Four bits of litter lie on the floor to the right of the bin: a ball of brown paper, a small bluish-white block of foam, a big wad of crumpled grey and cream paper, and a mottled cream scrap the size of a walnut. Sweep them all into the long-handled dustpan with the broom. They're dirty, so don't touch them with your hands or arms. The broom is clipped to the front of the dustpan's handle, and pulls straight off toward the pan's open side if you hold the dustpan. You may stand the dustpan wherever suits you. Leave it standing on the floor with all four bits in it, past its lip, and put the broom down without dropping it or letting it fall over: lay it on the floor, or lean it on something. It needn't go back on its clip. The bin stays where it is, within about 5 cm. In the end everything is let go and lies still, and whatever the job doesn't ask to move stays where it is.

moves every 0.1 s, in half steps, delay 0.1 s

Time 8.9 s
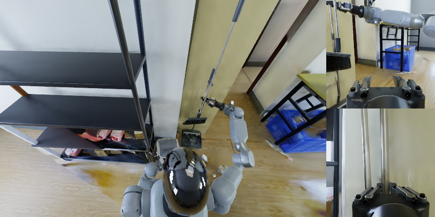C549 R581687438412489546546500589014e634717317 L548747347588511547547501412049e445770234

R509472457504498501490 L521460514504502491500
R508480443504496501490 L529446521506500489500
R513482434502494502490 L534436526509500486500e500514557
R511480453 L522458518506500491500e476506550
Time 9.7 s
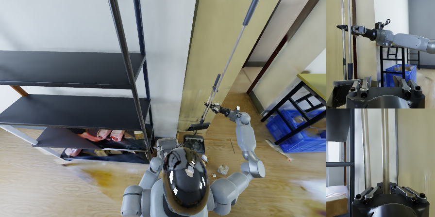C549 R584686419410489541542499591015e644718302 L558726355588494547547501412049e448774251

R511478453504496501490 L529464510505502495500
R510480443502494502490 L538454515505502493500
R510482432 L545438519506500491500e523504569
R509482453 L529464512e492498559
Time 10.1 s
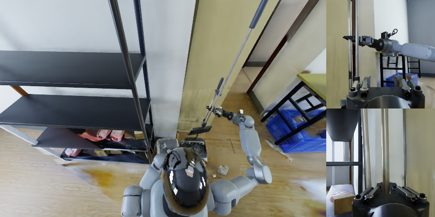C549 R585686411409490539540499592015e648717294 L564719358588488547547501412049e450775261

R509482453504496499490 L532466508504502497500
R508482443504494501490 L543458511503502495500
R511482434504494501490 L550444514504500491500e528496568
R507482454 L533464511503500493500e498490560
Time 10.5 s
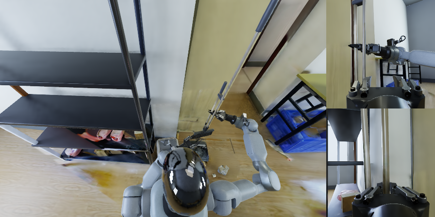C549 R587686399407490536537499593015e652712283 L573709361587483546547501412049e454774273

R509482453504498499490 L540472506504502497500
R510482441502496500490 L555470509504500497500
R511486434 L562462505e535488560
R507486456502496498490 L540478504e504484556
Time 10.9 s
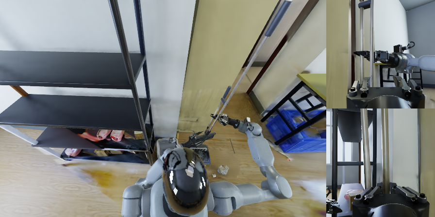C549 R589686390407489535535499594015e655704275 L581703362587480546547501412049e458773282

R503486465e506432472 L535486501
R503484467 L537492500
R503490467502498498490 L537488500e507484542
R502498473e497434486 L529490502e492480549
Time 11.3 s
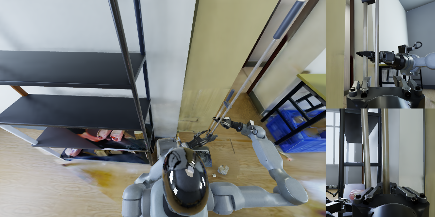C549 R590685382406490533533497594015e657687267 L590700363587480546547501412049e461770292

R504494481 L522494499
R501490484 L520496498
R501488485502498500490 L516492499e489482535
R501488485 L514492499e479478545
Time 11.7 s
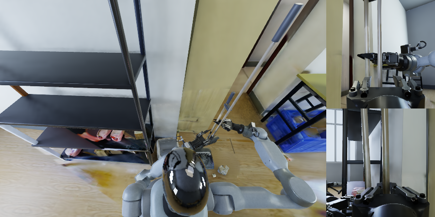C549 R591686379406492532532498595015e657678265 L593699363587480546547501412049e461768298

R501486487 L512496499
R501486487 L514496499
R500488490 L512494499e487480533
R499488494 L508494498e484482532
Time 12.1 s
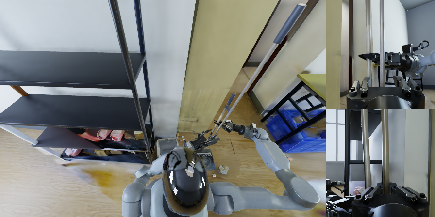C549 R591686376406492532532497595015e656675264 L596698363587480546547501412049e459765304

R500486498
R500484498
R500484500
R500484500e500508502
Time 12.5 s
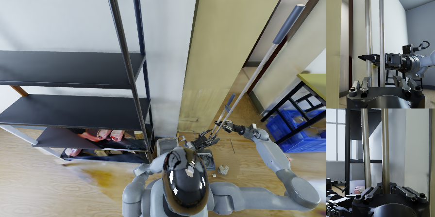C549 R591686376406492532532497595015e656674264 L596698363587480546547502412049e457763307

R500490500
hold
hold
hold
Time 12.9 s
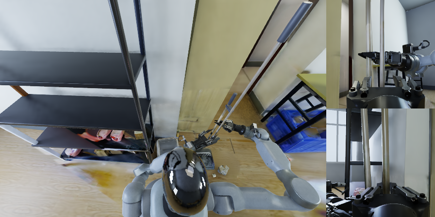C549 R591684376406491532532497595015e656675263 L596698363587480546547502412049e457763307

hold
hold
hold
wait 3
R484500493 L500500500500500498478
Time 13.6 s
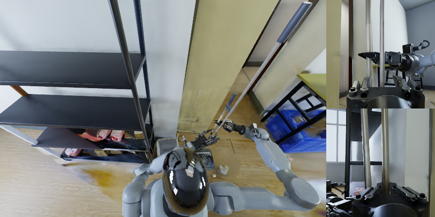C549 R591684376406491532532497595015e656674263 L596698363587480546547502412049e457763307

R468500484 L500500500500500498478
R456498476 L500502500500500500485e477480527
R456498476e495478487 Le471472537
R458500476e495480487
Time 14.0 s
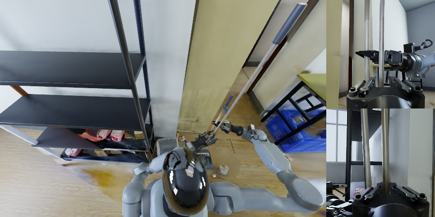C549 R585684374406491532533496594015e655670261 L596698363587479546547501412027e456761309

R458500476
R474500483 L498500500500500500473e484482522
R490498492 L498500500500500500473e483482524
L498500500500500500484
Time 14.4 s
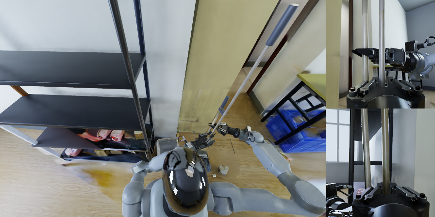C549 R579684370406491532532497595015e654667259 L596698363587480545547502412012e454759312

L500500500500500500488
L500500500500500500488
L500500500500500500488
R494498528
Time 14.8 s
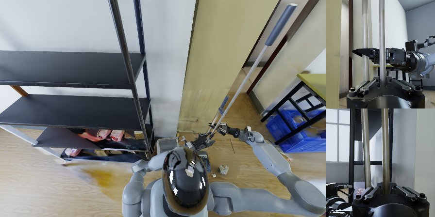C549 R579684370406491532532497595015e654668260 L596698363587480545547502412012e453758313

R486498558
R492494549 L505498493
R501488555503502505490 L510494478e487478525
R501496561 L501498496e482474530
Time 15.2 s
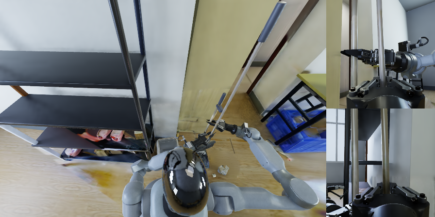C549 R577685379405493531531497595015e656684267 L597698362587480545546501411013e452758314

R503494553 L497496505
R503488554502500508490 L500492498
R505496564
R504498556 Le485476526
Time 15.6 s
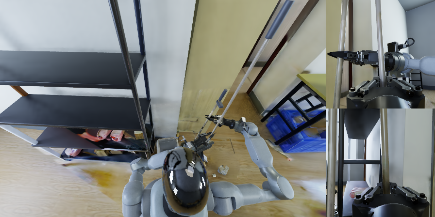C549 R578684391405492531531496595015e654706278 L596698363586479546547502412013e450755317

R511486545 L502504500e481472528
R518480539 L499500504
R522476536
R518480527 L498502502
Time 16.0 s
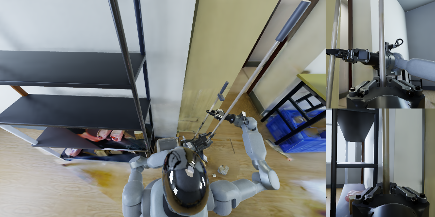C549 R581680398405490531531497595015e651713288 L596698363587479545547502412012e449752319

R514484518 L498502502e486478521
R511486514 Le485474524
R509490512
R506494511
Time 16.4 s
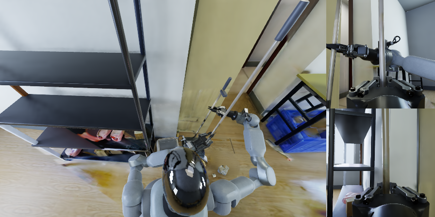C549 R585675402406490531532497595015e649713294 L596698363587479545547502412012e447750322

R506496509
R506496507 Le490480519
R503496505 Le488476521
R504496507
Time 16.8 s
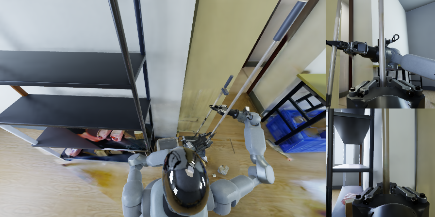C549 R586673403406490531532497595015e648713296 L596698363587480545547502412012e447749323

R503500505
R500502502e504490499
R496506501e505490497
R498506500
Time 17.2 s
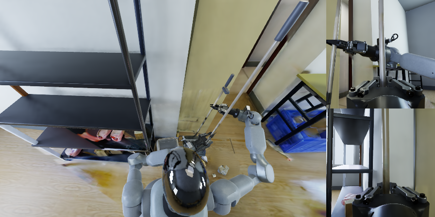C549 R587672404406490531532497595015e648712297 L596698363587480545547502412012e446748323

R498506500
R498504498
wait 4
R529502504500508498490
R560502506500516498490
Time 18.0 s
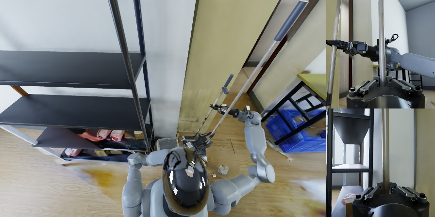C549 R588673404406491532533498595015e649710295 L596698363587480545547502412012e446747324

R579498508500522498490
R552494503500514498490
R550496504500514498490
R564498505498518498490
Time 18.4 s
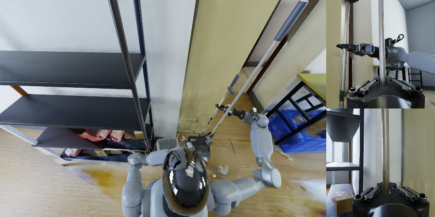C549 R599673406410492543543498590015e652707289 L596698363587480545547502412012e446747324

R579498506497520496490
R552494503500514498490
R552496505500514500490
R562498503500516498490
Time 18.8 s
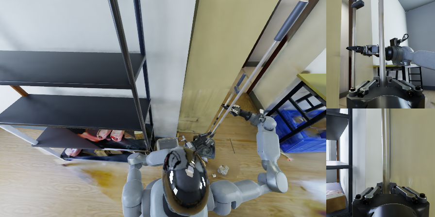C549 R611674407415494552553499585015e654704283 L596698363587480545547502412012e446747324

R579498506499522496490
R554494503500514498490
R552498503500514500490
R562500505500518500490
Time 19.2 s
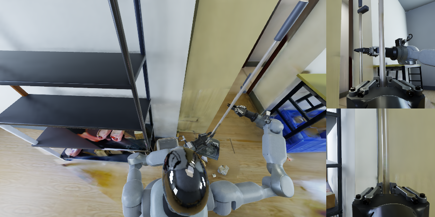C549 R623674408421495562562499579015e656700278 L596698363587480545547502412012e446747324

R579500506499522496490
R554496503500514498490
R552498503500514500490
R562502505500520500490
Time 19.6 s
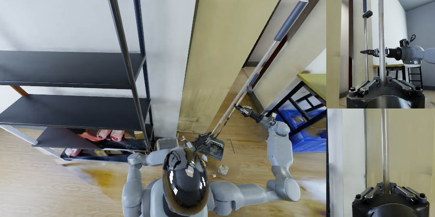C549 R634674409429496570570499571015e657695273 L596698363587480545547502412012e446747324

R581506506500524498490
R551504500500514498490
R551506501500516500490
R564506505500520500490
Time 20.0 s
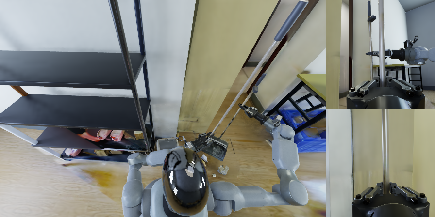C549 R646675410439496579579499561015e657689268 L596698363587480545547502412012e446747324

R577510504499524496490
R552504503500516498490e499464484
R549506502500516498490
R564502505500520500490
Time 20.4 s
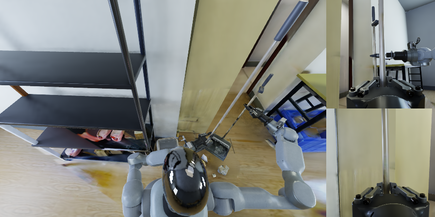C549 R658677411449497586586499551014e657682264 L596698363587480545547502412012e446747324

R578502504500524498490
R551506501500514498490
R549504502502514500490
R566504503502520500490
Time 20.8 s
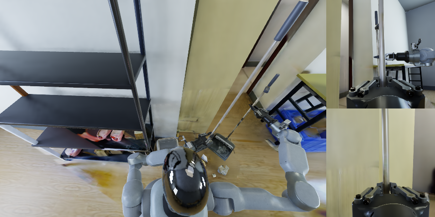C549 R669677412460496592592498540015e657678262 L596698363587480545547502412012e446747324

R580506504500526500490
R553500501500516498490
R547504500500514500490
R562510503502520500490
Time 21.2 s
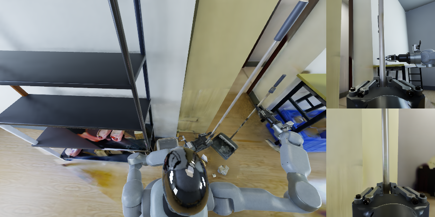C549 R681679413473497596596498527015e656677262 L596698363587480545547502412012e446747324

R574516503502524500490
R570524502500518498490
R566534501500512498490
R564538503500510500490
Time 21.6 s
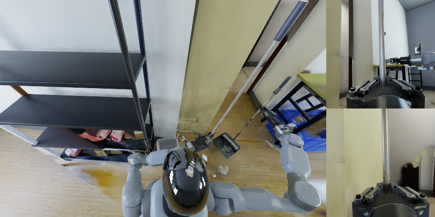C549 R694685413485497599599497515015e657679263 L596698363587480545547502412012e446747324

R558542504502510502490
R556546505502510502490
R552548503502508500490
R537532500
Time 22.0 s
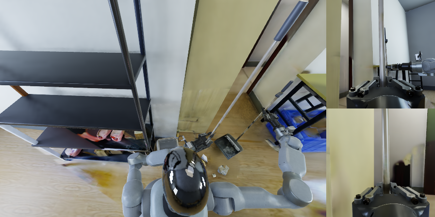C549 R705695414491497600600498509015e657686267 L596698363587480545547502412012e446747324

R531522502502504500490
R529516502502506500490
R531518500502506502490
R522516499
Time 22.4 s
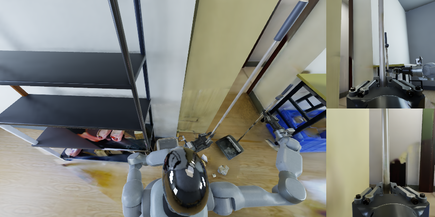C549 R710700415494497600600498506015e657693270 L596698363587480545547502412012e446747324

R520512500
R516506501502504500490
R515504501
R512506499
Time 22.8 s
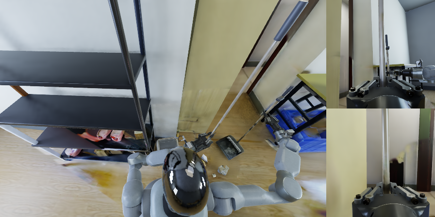C549 R712702415495497600600498505015e657696271 L596698363587480545547502412012e446747324

R514508499
R514506499
R510500500
R506496501
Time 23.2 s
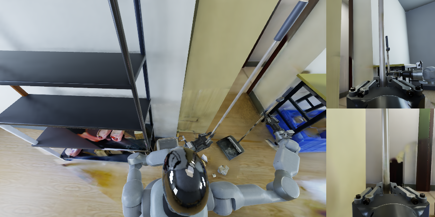C549 R714705415495497600600498505015e656699273 L596698363587480545547502412012e446747324

R504494499
R504494499
R502496500
R502496500
R502496498
hold
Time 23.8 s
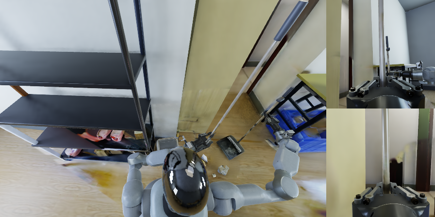C549 R715704415495496600600498505015e656699274 L596698363587480545547502412012e446747324

hold
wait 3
R500514502
R498528502500502502490
R498534502
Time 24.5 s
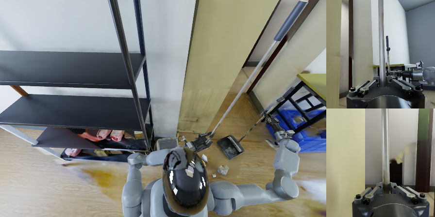C549 R715706415497495600600498503015e656699274 L596698363587480545547502412012e446747324

R495532503
R498520500
R500518500
R500512500498498500535
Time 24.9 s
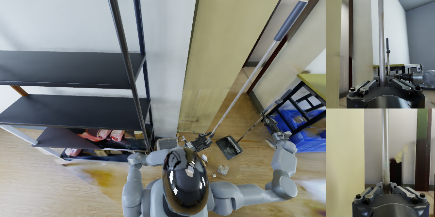C549 R715709415496496600600498503015e656700274 L596698363587480545547502412012e446747324

R500510500498498500535
R500510500498500500529
R498514500498500500511
R498514500
